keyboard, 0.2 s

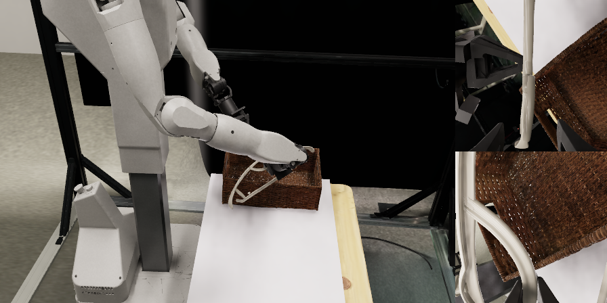R 146 1068 1459, -36 67 65, 50 72 -48, 10. L 64 979 1538, 52 70 -50, -38 71 59, 38. Base. Camera 1277, 0 56 83, 100 0 0

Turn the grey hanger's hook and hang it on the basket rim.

R> x10 L> d2 f5 s2 i1 e1 l1
